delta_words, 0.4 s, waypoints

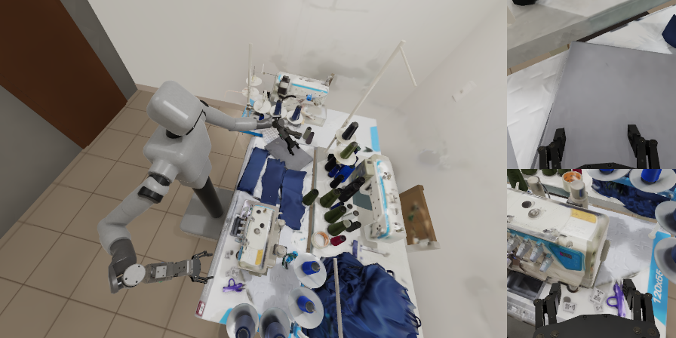R -169 795 33, 81 57 13, 16 -1 -99, 72. L 328 1096 823, 59 68 -44, -60 1 -80, 72. Camera 1129, 0 86 52, 100 0 0

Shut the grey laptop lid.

L left 2 up 10 near 6 tipleft 1
